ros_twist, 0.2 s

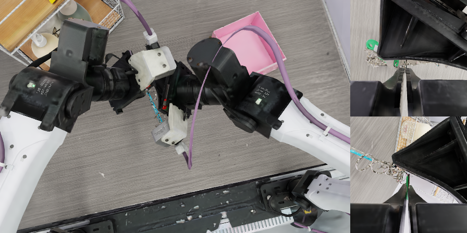R 332 16 238, 29 79 -53, 26 47 84, 4. L 310 44 225, 12 -63 -76, -98 -19 0, 2. Camera 141 5 764, 18 -4 -98, -22 -98 0

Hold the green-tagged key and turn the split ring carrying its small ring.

right_twist: {linear: {x: 0.000, y: 0.000, z: 0.000}, angular: {x: 0.00, y: 0.00, z: 0.00}}
right_gripper: {position: 0.000}
left_twist: {linear: {x: 0.000, y: 0.000, z: 0.000}, angular: {x: -0.01, y: -0.01, z: 0.00}}
left_gripper: {position: 0.000}
